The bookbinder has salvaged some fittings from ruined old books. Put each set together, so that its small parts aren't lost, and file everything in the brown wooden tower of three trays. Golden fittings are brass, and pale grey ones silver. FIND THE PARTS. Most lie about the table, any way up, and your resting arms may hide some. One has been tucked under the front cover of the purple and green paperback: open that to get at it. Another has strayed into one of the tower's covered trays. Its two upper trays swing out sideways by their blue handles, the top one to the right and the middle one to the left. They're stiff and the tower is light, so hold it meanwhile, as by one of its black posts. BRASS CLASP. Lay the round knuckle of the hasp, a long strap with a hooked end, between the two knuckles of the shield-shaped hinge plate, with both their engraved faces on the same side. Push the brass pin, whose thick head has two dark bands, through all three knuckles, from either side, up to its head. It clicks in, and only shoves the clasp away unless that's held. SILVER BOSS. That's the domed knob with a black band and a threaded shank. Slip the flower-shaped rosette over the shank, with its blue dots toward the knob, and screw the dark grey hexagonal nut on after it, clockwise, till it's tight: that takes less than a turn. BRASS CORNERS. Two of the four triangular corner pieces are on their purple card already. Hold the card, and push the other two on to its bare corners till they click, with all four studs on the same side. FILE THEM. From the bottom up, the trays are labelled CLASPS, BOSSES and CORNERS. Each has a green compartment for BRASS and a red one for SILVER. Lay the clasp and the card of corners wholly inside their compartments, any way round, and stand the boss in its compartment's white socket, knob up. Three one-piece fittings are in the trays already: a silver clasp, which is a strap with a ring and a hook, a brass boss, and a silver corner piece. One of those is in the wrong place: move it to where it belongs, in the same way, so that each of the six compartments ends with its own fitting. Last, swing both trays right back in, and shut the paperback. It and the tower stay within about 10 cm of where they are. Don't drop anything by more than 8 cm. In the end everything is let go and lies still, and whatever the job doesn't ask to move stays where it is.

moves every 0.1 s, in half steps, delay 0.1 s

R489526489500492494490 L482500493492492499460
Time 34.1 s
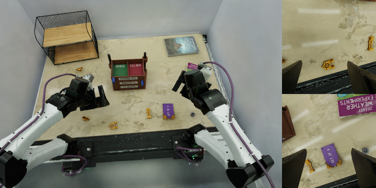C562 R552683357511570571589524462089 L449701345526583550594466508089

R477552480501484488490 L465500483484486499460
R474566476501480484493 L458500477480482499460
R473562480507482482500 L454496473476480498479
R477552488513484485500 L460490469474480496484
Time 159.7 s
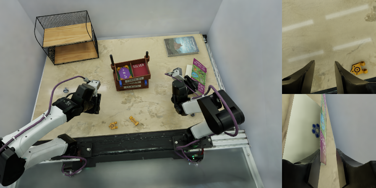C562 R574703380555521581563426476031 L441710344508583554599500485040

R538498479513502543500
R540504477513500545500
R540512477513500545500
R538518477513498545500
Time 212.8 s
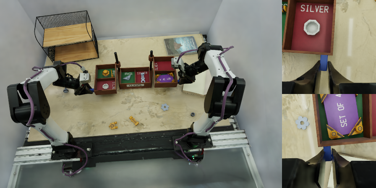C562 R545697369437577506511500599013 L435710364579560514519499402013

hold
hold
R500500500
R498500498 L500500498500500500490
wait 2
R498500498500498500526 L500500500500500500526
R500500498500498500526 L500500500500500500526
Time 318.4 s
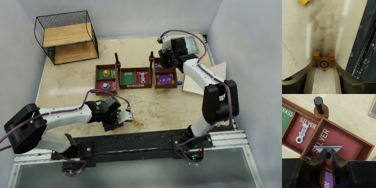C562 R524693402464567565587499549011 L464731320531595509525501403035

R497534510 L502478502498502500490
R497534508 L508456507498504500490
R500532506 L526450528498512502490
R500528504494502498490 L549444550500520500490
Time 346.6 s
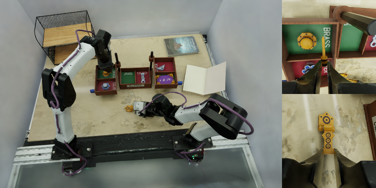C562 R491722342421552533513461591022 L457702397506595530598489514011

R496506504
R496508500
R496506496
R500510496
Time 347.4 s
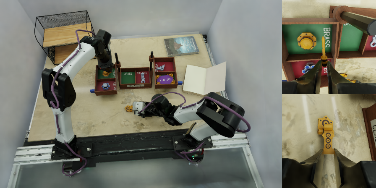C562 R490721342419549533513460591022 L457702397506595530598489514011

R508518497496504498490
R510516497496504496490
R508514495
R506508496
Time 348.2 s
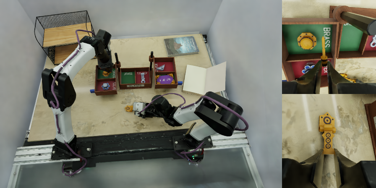C562 R491723342421550534514461591022 L457702397506595530598489514011

hold
R502502500486502503490
R504502502472504504490
R504502502457502507490
R500500504449500508490
R496500504445498508490
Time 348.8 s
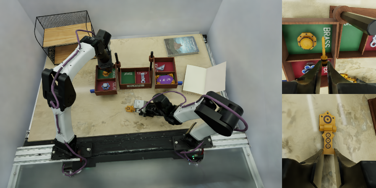C562 R492724343421553530518474595022 L457702397506595530598489514011

R492502497443496510490
R491504491457494509490
R491506489471494506490
R491506489484492505490
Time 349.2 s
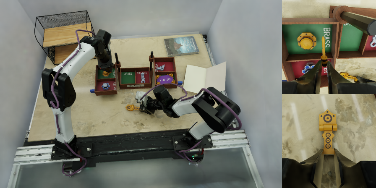C562 R492725344419555520520494598022 L457702397506595530598489514011

R490506495490494503490
R494506498492496501490
R498506498492496501490
R500504498492498499490
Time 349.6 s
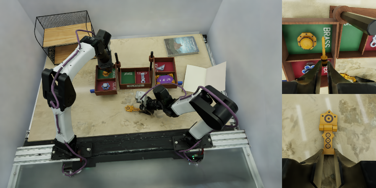C562 R491725343418554518519496598022 L457702397506595530598489514011

R500504498494498500490
R500504498494498500490
R500504498494498498490
R500504498494498498490
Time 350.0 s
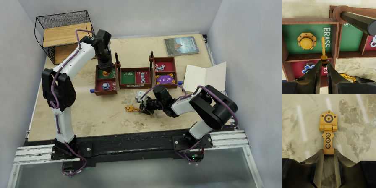C562 R491725343418554517518497598022 L457702397506595530598489514011

R500504498
R502504498
R502504498
R502504498
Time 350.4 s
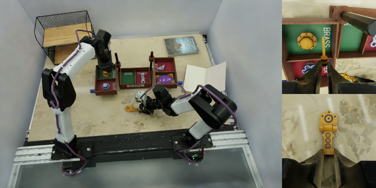C562 R490725343418554516518499598022 L457702397506595530598489514011

R502504498
R502504498
R502504498 L498502470500510496490
R502504498 L494502439502520494490
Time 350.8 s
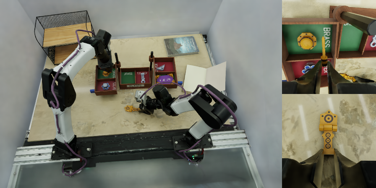C562 R490725343418555515518499598022 L457703396506595530598489514011

R502504498 L492498413505528490490
R502504498 L498464442515524487490
R502504498 L508446450521524485490
R502504498 L512454449519524485490
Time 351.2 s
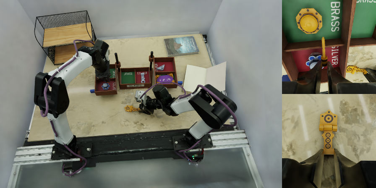C562 R490725343418555515518499598022 L454706383510596527599488506011

R502504498 L509472426515528487490
R502504498 L518472413511526491490
R502504498 L528466414511524491490
R502504498 L534462416511520493490
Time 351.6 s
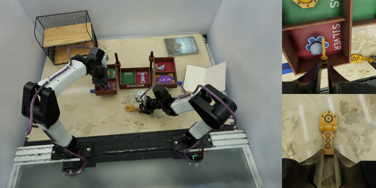C562 R490725343418555515518499598022 L454706370514595527599486497011

R502504498 L534466414506512494490
R502504498 L532470412502506498490
R502502498 L531472410500500502490
R502502498 L519478433
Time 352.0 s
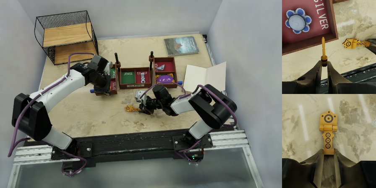C562 R490725343418555515518499598022 L460703357518594528598484489011

R502502498 L511484429498496504490
L506486424498494502490
R502502498 L509488406496496500490
R502502498 L507484426
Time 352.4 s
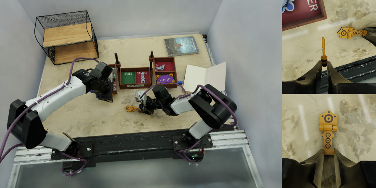C562 R490725343418555515518499598022 L463703346517595526598485489011

R502502498 L509488430498498496490
L513500429498498496490
R502502498 L516508421498500496490
L531522434498502494490
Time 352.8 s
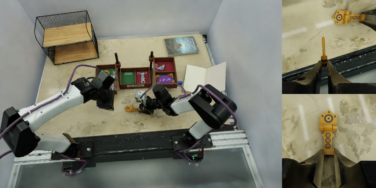C562 R490725343418555515518499598022 L465703334519595523598484487011

L541534459501498492490
L546540477501496492490
L553552490500496494490
L560558500500496494490
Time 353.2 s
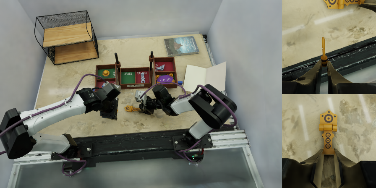C562 R490725343418555515518499598022 L470710327521596521597482486011

L562562504502496494490
L550544506502496494490
L543534509505496492490
L539526513505498492490
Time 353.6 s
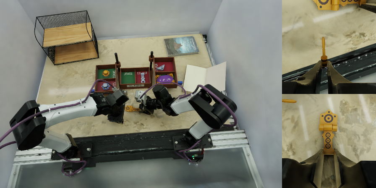C562 R490725343418555515518499598022 L477719326520596519598482488011

L535528511504498494490
L530530506
L524520504
L520514507
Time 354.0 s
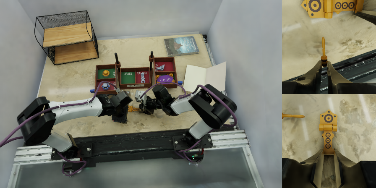C562 R490725343418555515518499598022 L481724327521596519597481488011

L515512511
L511514511
L509516511
L507514511
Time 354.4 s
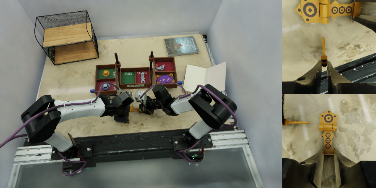C562 R491725343418555515518499598022 L482726328522595520597480488011

L505512510
L503506510
L501502508
L502500504
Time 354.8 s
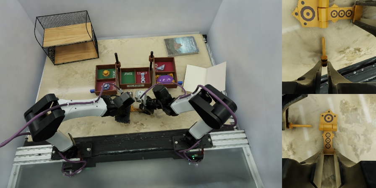C562 R491725343418555515518499598022 L483728329523595520597479488011

hold
hold
L498500504
L498500504
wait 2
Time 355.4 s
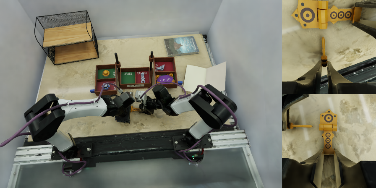C562 R491725343418555515518499598022 L483728329523595521597479488011

hold
L502502504
L503502508
L503504510500498500490
L505500514
L509496513
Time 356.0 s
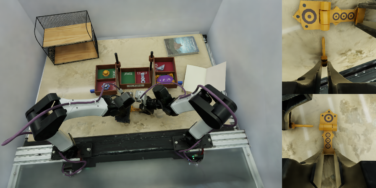C562 R491725343418555515518499598022 L483729330521596520597481488011

L509492511
L511492511
L509492511
L509492511
L511492511
L509492509
L510492507
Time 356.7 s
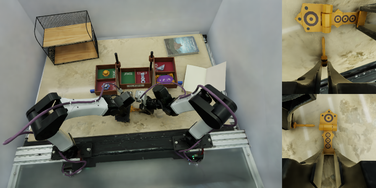C562 R491725343418555515518499598022 L483730331521596520598481489011

L508492505
L506494502
L504496500
hold
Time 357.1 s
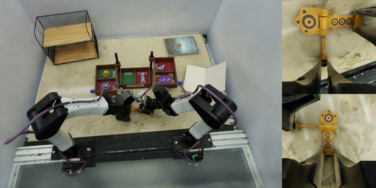C562 R491725343418555515518499598022 L484729331522595521597480489011

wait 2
R500502498500502500490 L502498498496500500490
R500504498500506500490 L502498498494498502490
R500504496498510500490 L502500498494498502490
R498504498498512500490 L496504494494498504490
R498504498498512500490 L491508491494498504490
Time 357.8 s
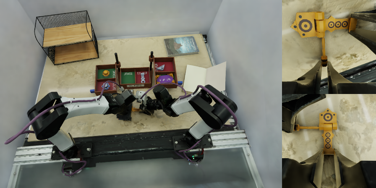C562 R491725343418555517520499598022 L485728332523595521597479489011

R498504500498508500490 L493506491494498504490
R498504500498506498490 L493506491494498504490
R498504502 L492506493494498504490
R500504500 L494504494
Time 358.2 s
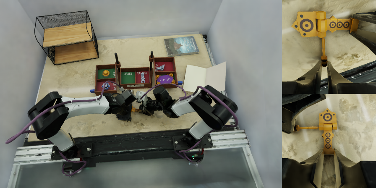C562 R491725343418554519522499597022 L484729332521596520598481489011

L498500496
hold
hold
hold
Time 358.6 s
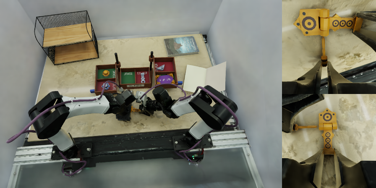C562 R491726343419555520523500597022 L484729331521596519598481490011

hold
hold
L500502504502504500490
L499502508502510500490
L501502514502512500490
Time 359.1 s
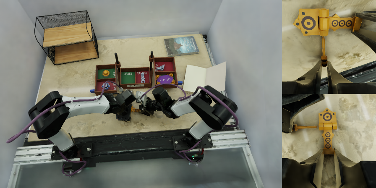C562 R491726343419555520524500597022 L484729331521596518598481490011

L503500518502512500490
L502498522502510498490
L503498520502508498490
R498496502 L502498522504508498490
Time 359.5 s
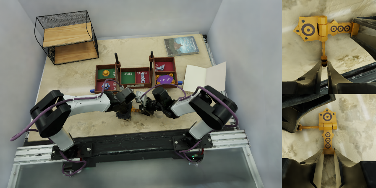C562 R491726343419555520524500597022 L484729334522596518597480488011

R498494502 L504498524508508499490
R498490502 L506498527510506499490
R498488502 L508496531512506499490
R498488504 L508496529512504499490
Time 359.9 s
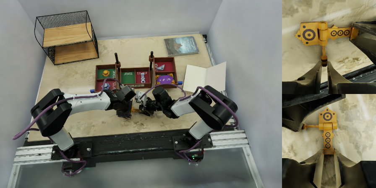C562 R491726343419556520524500597022 L485729336522596518597480486011

R498488504 L508496531510504499490
R496488504 L508496535510502499490
R496488504 L508496535510502499490
R494488502 L507496537510502499491
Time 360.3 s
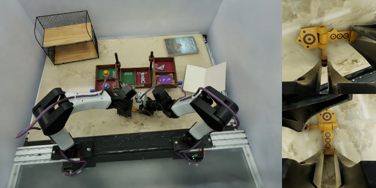C562 R491726343420556520524499597022 L485729338522596518597480486011

R494488502 L507496539510502497490
R494488502 L507496539510502497490
R494490502 L506496534510502497491
R494492500 L504496530512502499490
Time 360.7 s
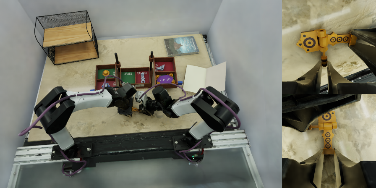C562 R491726343421557521525500597022 L486729339523596517597480485011

R494492500 L504496528512502499490
R494492498 L504496528512500499490
R494492500 L504496528512500499490
R494492498 L504496526512500499491
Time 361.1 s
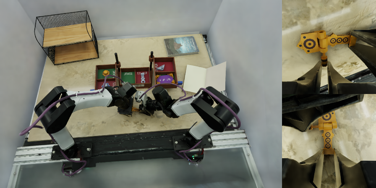C562 R492726343421557521525500597022 L486729339523596517597480484011

R494492500 L504496524510498499491
R494494500 L503494520510498499490
R494494500 L503494516508498499491
R494494500 L501494512506498500491
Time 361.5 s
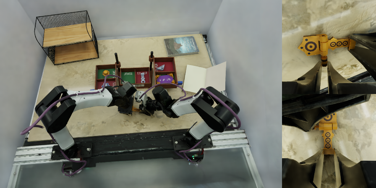C562 R492726343421557521525500597022 L486729341524595519596480483011

R494494500 L501494512
R494494500 L501494510
R494494498 L501494508
R494494498 L501496508
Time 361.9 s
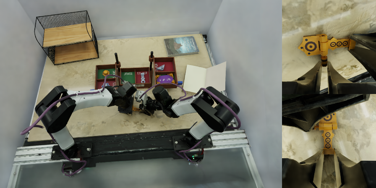C562 R492725343421557521526499597022 L486729342523595520597480483011

R494496496 L502496506
R494496496 L500496506
R496496498
R498498498 L502498496
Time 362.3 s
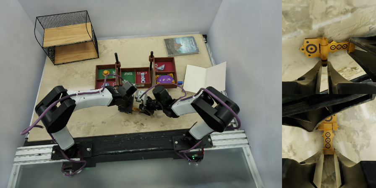C562 R491725343420556521525499597022 L486728343523595522597481484011

L500500496
L500500496
L500500496
L500500496
L500500496
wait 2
L500500496
L500500496498500498516
L500500496498500498516
L500500496498500498514
R499494514504504502490 L499502484494502500500
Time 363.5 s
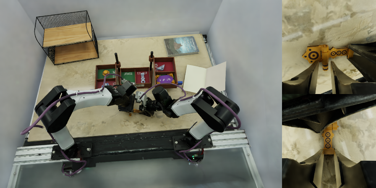C562 R491726340419557515521503598022 L486728346523594526597480485025

R500494522508508503490 L500504474492506501500
R500494524508508503490 L498504474492506501500
R500494522508508503490 L498504476492504501500
R500494522508508503490 L489492459492504503500
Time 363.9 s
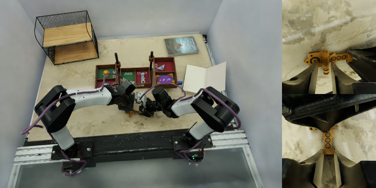C562 R491725340419557516521503598022 L486728346524594526597480485025

R501496518506506500490 L480480442494504504500
R501498514504506500514 L458462443494502504500
R501500508502504500513 L436456449494500504500
R502500506502502500512 L438472467494498506500
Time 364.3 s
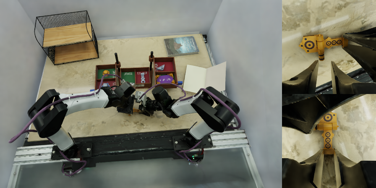C562 R490724342419555519523500597033 L485720340527593526596478482025

R504504502 L444470476496504506505
R504506498 L447464482497510508505
R504506496 L449458484497516508500
R502506494 L454440493502524504509
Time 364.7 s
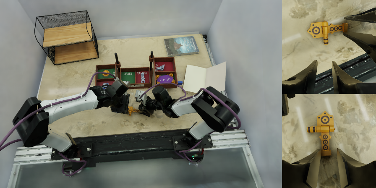C562 R490724343419555520524499597034 L479712338528592526595477480030

R502506494 L464428501506530500509
R502506494 L473430508508530499506
R502506494 L459446519512538497500
R502506494 L442466528514544497500
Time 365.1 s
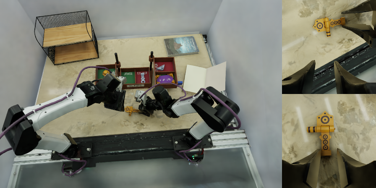C562 R490724343419555520524499597034 L475700339534590528591476468038

R502506494 L423486539516550495500
R502506494 L421498542518554495500
R502506494 L442512524514548497500
R502482494 L446522520512552497500
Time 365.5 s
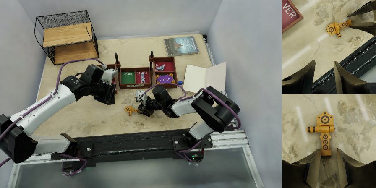C562 R490724343419555520524499597034 L462695347541585532585477452038

R502458496 L444524522513554493500
R500450498 L454518521511548493500
R481442509500500494515 L446520524513548491500
R469450514499500486515 L448522522513554491500
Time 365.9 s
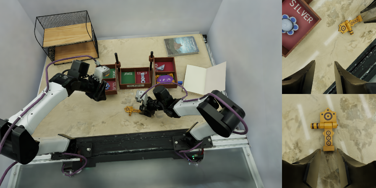C562 R492721342420557519524501597037 L453695352548582532574481436038

R471466514497500482511 L461522515507548490500
R465480510496500474506 L452522525509548491500
R467500508491502463505 L454510529513552487500
R469504508492502465500 L466502528513546485500
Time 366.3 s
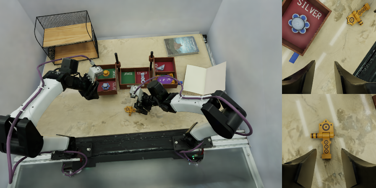C562 R486718343426566517523500597053 L444697355555579526560483422038

R465500511493502463500 L455504533515548483500
R471498512493504461500 L462508525515550483500
R471496510494502466500 L472508520511546483500
R471496508494502466500 L473514516511544483500
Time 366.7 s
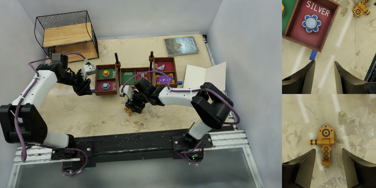C562 R480719346439578514522500598053 L435697361562575522546488412038

R480498505494504466500 L483518507511542483500
R478498504492504467500 L487518507509540481500
R482494503496502476500 L494516502505530482500
R494492500497502484500 L498516500505526482500
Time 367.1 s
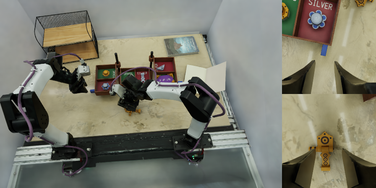C562 R476720347451586512522499597053 L430700363567572516530494405038

R500490498499502490500 L504516496503524482500
R498488498 L504518498503522482500
R492486499 L504520498501520482500
R488484501 L504520498501518484500
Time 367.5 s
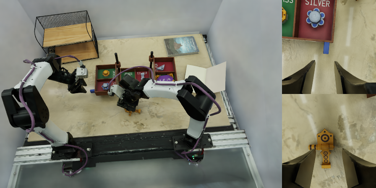C562 R478721346456589511523499597053 L429702363570570512519498402038

R486484503 L504518498499518484500
R486484503 L506514496497514484500
R492490501 L506510494495508484500
L509506491493504485500
